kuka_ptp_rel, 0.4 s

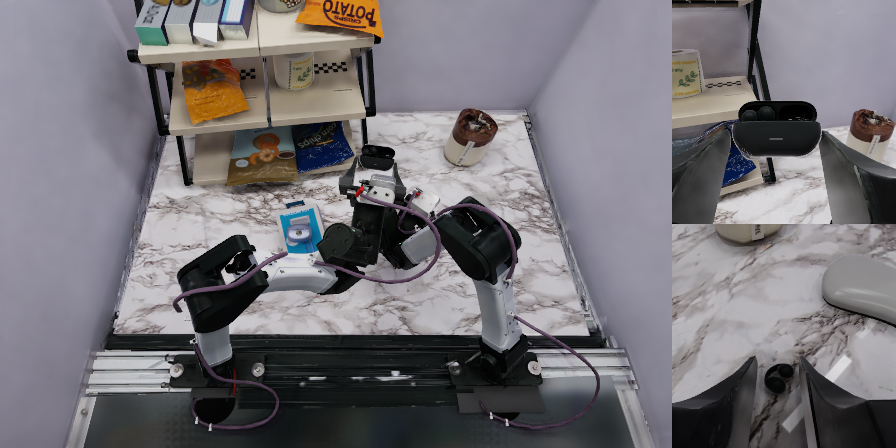R joints 38 121 50 37 79 34, 398 -200 30, 72 -68 -12, -69 -73 0, 34. L joints -63 102 56 81 -47 27, 328 -35 312, 91 -16 39, -18 -98 -1, 69. Camera -184 54 959, 50 -1 -86, -1 -100 1

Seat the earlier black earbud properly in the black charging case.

R: PTP_REL {A1 -0.32, A2 -7.00, A3 1.02, A4 -8.32, A5 -1.41, A6 -0.99}
R: GRIP(33.7)
L: GRIP(28.2)
